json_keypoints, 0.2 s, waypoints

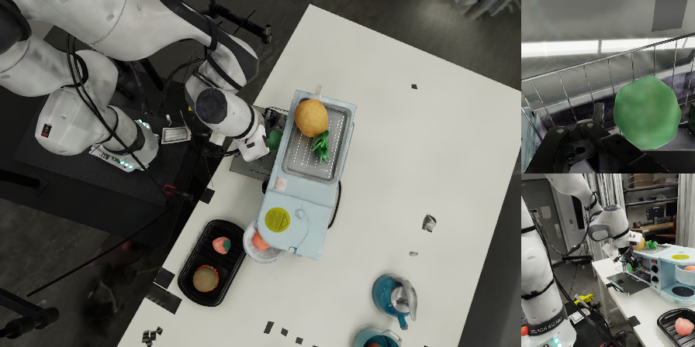R 447 119 126, 34 23 -91, 13 95 29, 80. Camera 497 -180 947, -7 22 -97, 96 29 0
{"arm": {"points": [406.3, 91.2, 235.6, 440.1, 72.1, 111.7, 453.4, 166.5, 140.7]}}

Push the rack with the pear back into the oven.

{"arm": {"points": [390.0, 81.8, 257.2, 425.4, 65.9, 133.2, 436.1, 160.2, 164.4]}}
